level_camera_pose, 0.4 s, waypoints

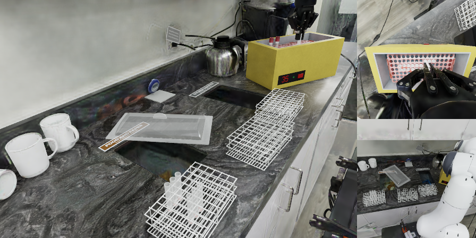R 473 227 1019, 0 100 -2, -94 0 -35, 12. Camera 414, -3 49 87, 100 7 0
R618557505500600498406500465012

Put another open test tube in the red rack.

R618561505500600500407500464000
